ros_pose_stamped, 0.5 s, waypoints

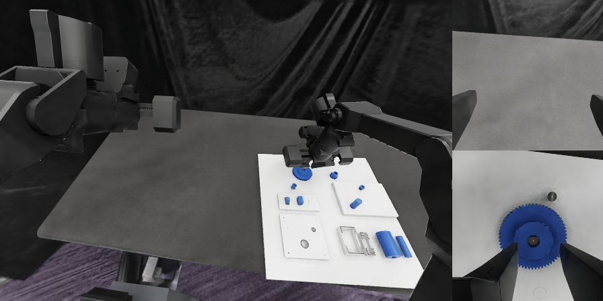R 422 -181 53, 17 3 -99, 16 -99 -1, 31. L 352 241 290, 79 -2 -62, -1 -100 2, 86. Camera 43 40 553, 64 7 -77, 10 -99 0
right_pose: {position: {x: 0.4218, y: -0.1808, z: 0.0530}, orientation: {x: -0.993, y: -0.078, z: -0.085, w: 0.009}}
right_gripper: {position: 0.0308}
left_pose: {position: {x: 0.3520, y: 0.2408, z: 0.2902}, orientation: {x: 0.900, y: -0.001, z: 0.436, w: 0.013}}
left_gripper: {position: 0.0860}

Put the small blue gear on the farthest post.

right_pose: {position: {x: 0.4197, y: -0.2786, z: 0.0527}, orientation: {x: -0.996, y: 0.037, z: -0.083, w: 0.001}}
right_gripper: {position: 0.0305}
left_pose: {position: {x: 0.3521, y: 0.2408, z: 0.2905}, orientation: {x: 0.899, y: -0.001, z: 0.437, w: 0.013}}
